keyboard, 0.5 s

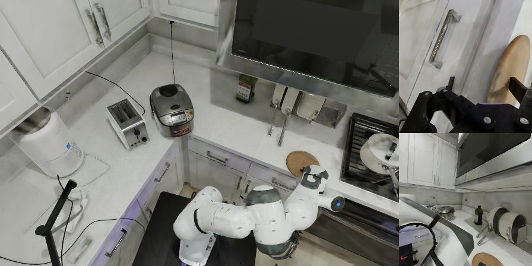R 570 1218 643, -5 69 72, -4 -72 69, 87. Camera 1194, 0 78 62, 100 0 0

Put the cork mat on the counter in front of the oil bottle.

> a19 f2 s25
